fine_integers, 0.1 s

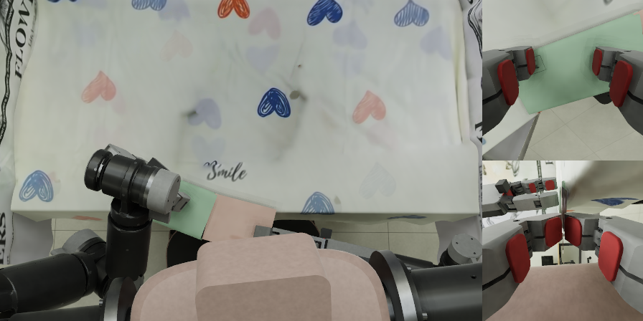R 147 -20 14, 33 94 -8, -4 -8 -100, 7. L 270 165 22, 9 -9 -99, -75 -67 -1, 90. Camera 81 16 1173, 19 -2 -98, -11 -99 0
14678,-1996,1372,-16357,2888,-2514,662,26966,16464,2170,28216,-12663,1774,8971

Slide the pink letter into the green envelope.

14874,-1839,1344,-16352,2859,-2525,602,26940,16450,2161,28219,-12649,1775,8932
